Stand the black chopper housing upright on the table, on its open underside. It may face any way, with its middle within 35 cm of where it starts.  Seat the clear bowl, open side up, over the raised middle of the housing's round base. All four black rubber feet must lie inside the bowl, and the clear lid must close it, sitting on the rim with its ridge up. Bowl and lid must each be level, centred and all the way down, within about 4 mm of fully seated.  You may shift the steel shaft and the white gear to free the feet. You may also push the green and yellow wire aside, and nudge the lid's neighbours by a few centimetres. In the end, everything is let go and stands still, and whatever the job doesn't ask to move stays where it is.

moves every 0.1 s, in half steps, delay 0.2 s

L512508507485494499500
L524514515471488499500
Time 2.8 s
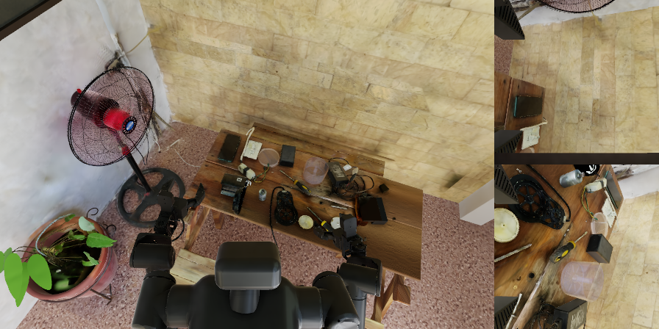C556 R585779370477558578596499529108e580766244 L444749397516526595599500483108e431778273

L536500522479488497500
L526488516485494499500
L519506512471492501500e410458606
L506508517459484501500e397440629
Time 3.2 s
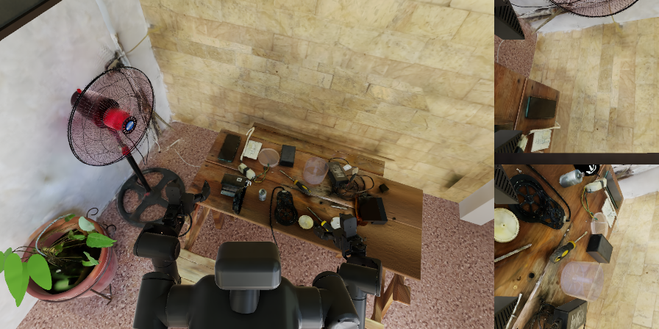C556 R585779370477558578596499529108e580766244 L451752399511540591599497489108e433777287

L512510518451480499500e336404633
L510512516440476498500e269346637
L505530513427470497500e233274646
L483570508412460500500e259234646
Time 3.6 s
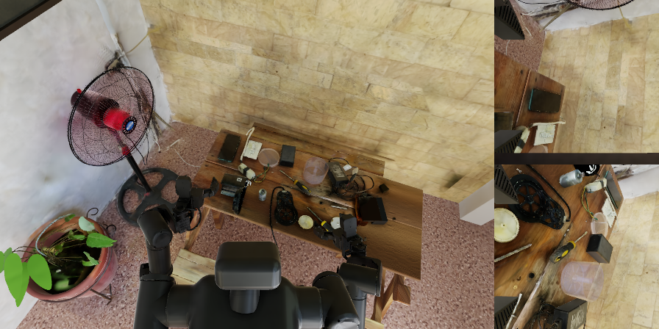C556 R585779370477558578596499529108e580766244 L459748404511544589599495490108e420768299

L452606507405448506500e324226632
L427616513410440511500e394250609
L425598520424438510500e454290591
L440572525440440506500e496332577
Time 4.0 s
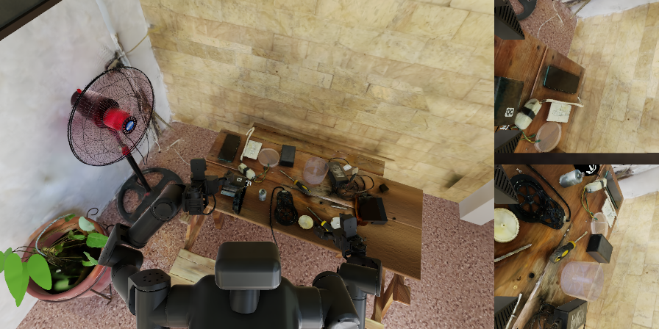C556 R585779370477558578596499529108e580766244 L471752406509571570599488499108e397740319

L466546529457448502500e524376566
L494524528473462500500
L517520521480470494500
L521522520482468492500
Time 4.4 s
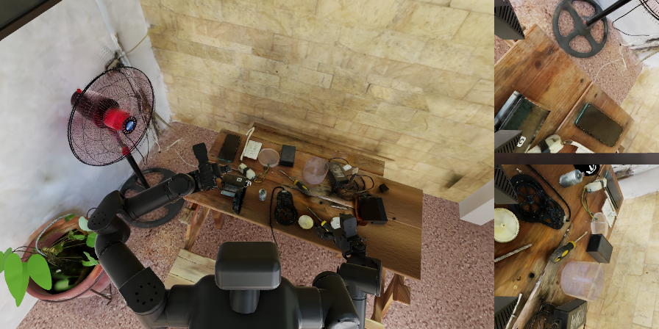C556 R585779370477558578596499529108e580766244 L466763410491590542593493536108e397716333

L519522518484468492500e547468534
L518520516486468493500
L516520517488466493500
L520524514487466491500
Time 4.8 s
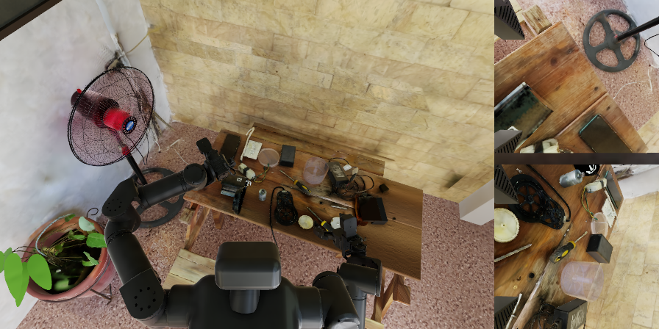C556 R585779370477558578596499529108e580766244 L470768413489595528582493557108e407711340

L516524515487466491500
L517522512489466490500e545490518
L515522513490464492500e545492516
L516520515492464492500
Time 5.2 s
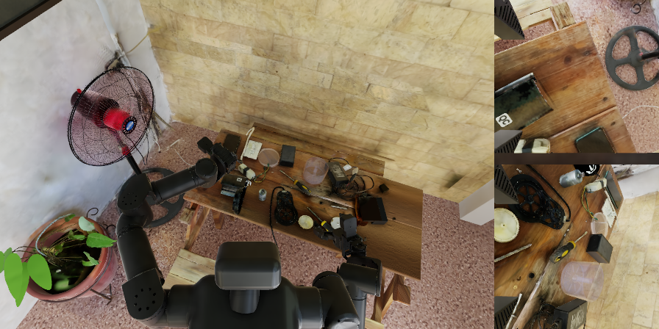C556 R585779370477558578596499529108e580766244 L475773415491598516564493576108e417711344

L518522514489464490500
L510516506492480494500
L510512506495484495500
L510514506494478493500
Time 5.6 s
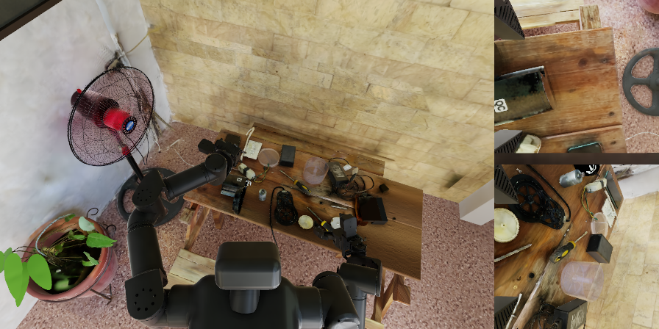C556 R585779370477558578596499529108e580766244 L478776418494599509546495589108e426711347

L514516505492478494500
L507510504495488497500
L505508503497490497500
L507510503495486497500
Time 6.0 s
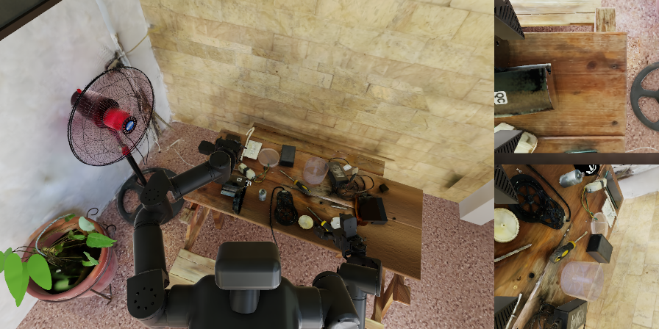C556 R585779370477558578596499529108e580766244 L480778419496600505534497594108e431713347

L509512504495484495500
L512512505495484495500
L505510505497486497500
L504504501500494498500
